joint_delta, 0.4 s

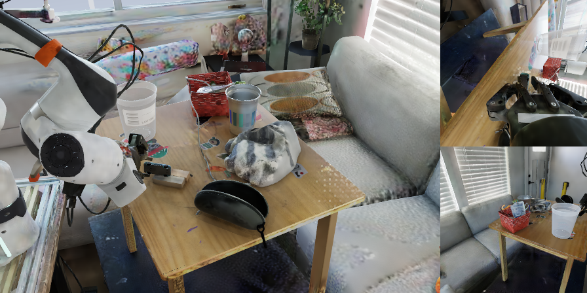R joints -4 -25 -30 -158 45 121 -36, 369 -42 44, 32 69 -65, 25 60 76, 35. Camera 417 -823 647, 13 80 -58, 99 -16 0

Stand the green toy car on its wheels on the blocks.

R499506541598344396564541
